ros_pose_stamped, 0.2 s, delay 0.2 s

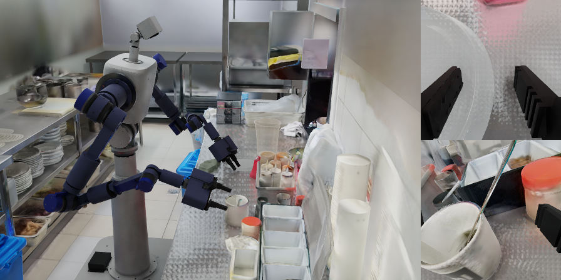R 454 -425 123, 94 1 -34, -10 -94 -31, 82. L 468 104 22, 60 -29 -74, -44 -90 0, 36. Camera 539 -1776 843, -10 93 -34, 99 10 0
right_pose: {position: {x: 0.4545, y: -0.4251, z: 0.1234}, orientation: {x: -0.808, y: 0.133, z: -0.564, w: 0.100}}
right_gripper: {position: 0.0816}
left_pose: {position: {x: 0.4685, y: 0.1037, z: 0.0220}, orientation: {x: 0.910, y: -0.208, z: 0.350, w: 0.080}}
left_gripper: {position: 0.0358}

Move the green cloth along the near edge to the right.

right_pose: {position: {x: 0.4545, y: -0.4251, z: 0.1235}, orientation: {x: -0.808, y: 0.134, z: -0.565, w: 0.100}}
left_pose: {position: {x: 0.4420, y: 0.1078, z: 0.0630}, orientation: {x: 0.910, y: -0.209, z: 0.350, w: 0.080}}
left_gripper: {position: 0.0363}
